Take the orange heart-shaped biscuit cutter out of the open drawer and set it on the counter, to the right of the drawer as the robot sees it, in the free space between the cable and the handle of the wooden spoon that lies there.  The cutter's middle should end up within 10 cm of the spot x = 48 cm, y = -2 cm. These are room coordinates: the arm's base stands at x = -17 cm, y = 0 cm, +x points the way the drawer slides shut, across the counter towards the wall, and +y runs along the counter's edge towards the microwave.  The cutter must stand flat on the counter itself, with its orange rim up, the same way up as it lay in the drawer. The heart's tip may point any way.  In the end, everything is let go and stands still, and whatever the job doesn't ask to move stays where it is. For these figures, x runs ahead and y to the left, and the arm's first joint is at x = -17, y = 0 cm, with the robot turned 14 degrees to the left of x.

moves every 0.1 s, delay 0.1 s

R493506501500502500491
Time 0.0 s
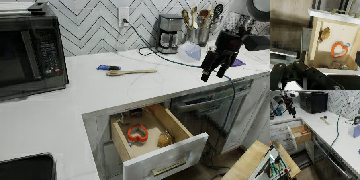C532 R572578386486599502418489444088e655507289

R487512503500504499491
R470527506499510498484
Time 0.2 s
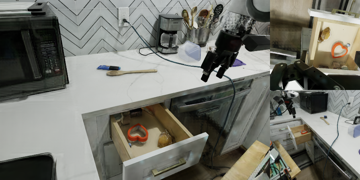C532 R572579386486599502418489444082e654507289

R454540509498515497491
R441554511497519496485
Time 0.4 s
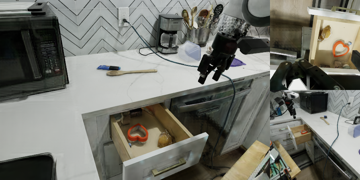C532 R569582387486599503415490448073e652505291

R435563513496522495492
R433570514495523495485
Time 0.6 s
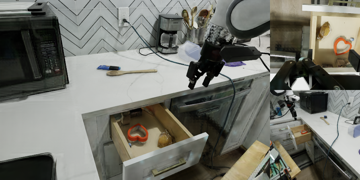C532 R561589388488599505410491457065e646500296

R433572515494524495491
R435573517494524495485
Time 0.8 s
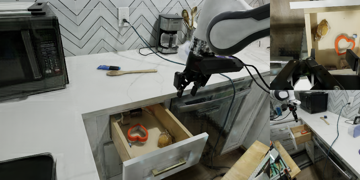C532 R552599389491599505406493467056e637495304

R437574518494525495491
R444578519494524495491
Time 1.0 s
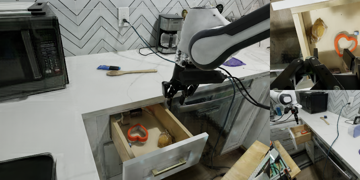C532 R544610390494600504402495479047e626492315

R449581519495524495500
R460575517495518496500
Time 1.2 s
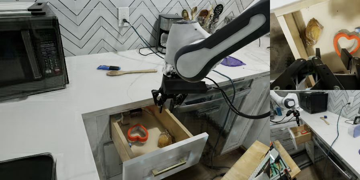C532 R537621392497600503400497491042e616491327

R468569515496514498500
R478552512497508499500
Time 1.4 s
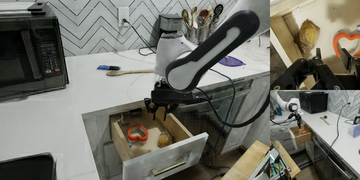C532 R532632393499600502400499499041e608493339

R485537510499505500500
R490520509
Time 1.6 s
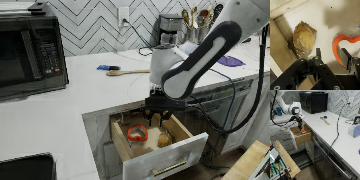C532 R529641394500600500400500503041e602496347

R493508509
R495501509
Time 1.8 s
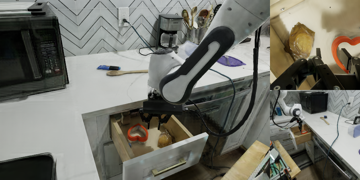C532 R528644394500600499400500504041e600497351

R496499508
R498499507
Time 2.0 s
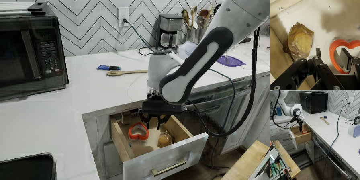C532 R528644394499600499400500504041e600498351

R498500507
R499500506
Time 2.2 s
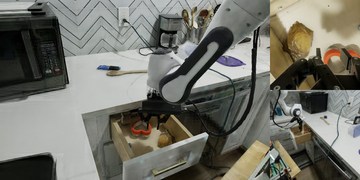C532 R528644395499600500400499505041e600498351

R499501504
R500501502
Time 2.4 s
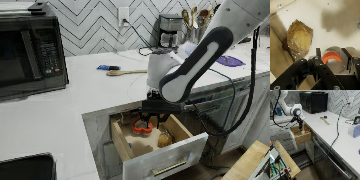C532 R527644396499600500400499505041e600498352

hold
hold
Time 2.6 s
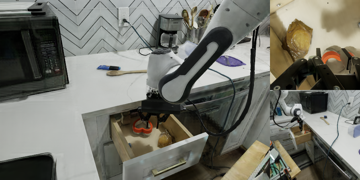C532 R527644396499600500400499505041e600498352

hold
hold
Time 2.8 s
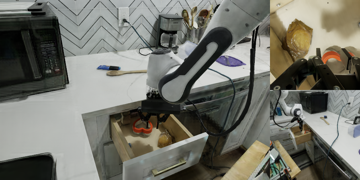C532 R527644396500600500400500505041e600498352

hold
R501502507506498500500
R503504514512496500500
R504509522521494500500
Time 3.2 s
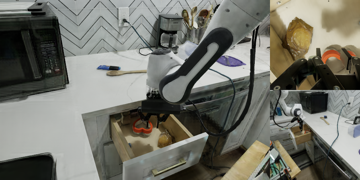C532 R527644398500600503400500504041e599498352

R505512521523494501500
R503512513519495501500
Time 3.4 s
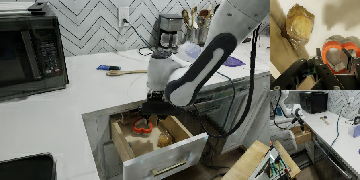C532 R528645403501599515400501501041e599499353

R502516512519495502500
R501517513518495502500
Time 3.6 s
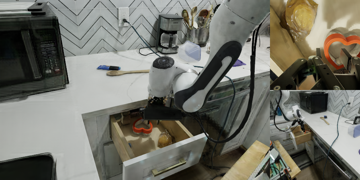C532 R530647407500597526400501498041e597499354

R499515511515495502500
R495520510508497502500
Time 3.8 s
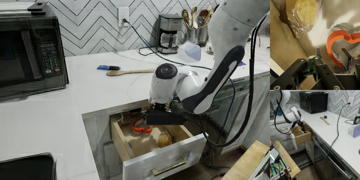C532 R531649409499593536400501495041e595501354

R492524511503499502500
R491526510
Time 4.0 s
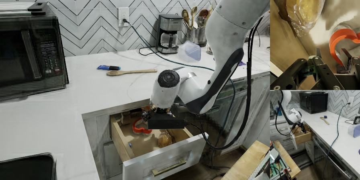C532 R532652411499591541400501494041e593502356

R492528508
R492525505
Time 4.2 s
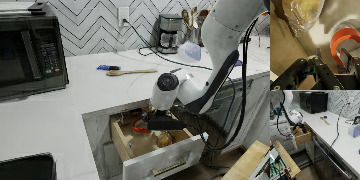C532 R532655413499591541400501495041e590504358

R491522502
R491515500
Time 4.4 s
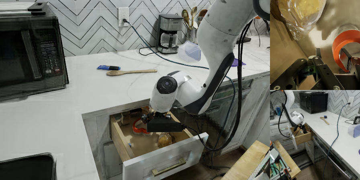C532 R532659415499591541400501495041e588507361

R491510498
R492505497
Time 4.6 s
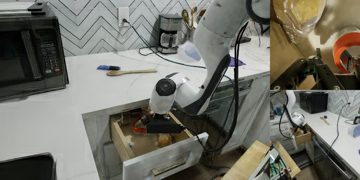C532 R531662416499591541400501495041e586509362

R493502495
R494501495499498501460
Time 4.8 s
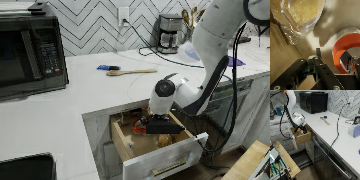C532 R531663416499591541400501495041e585509363

R494500494499498501460
R494500494499499501463
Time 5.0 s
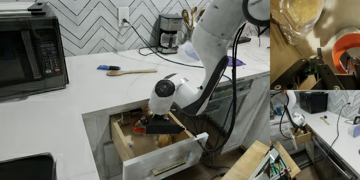C532 R531663416499591541400501495033e585509363

R495500494499499501473
R496500495499499501483
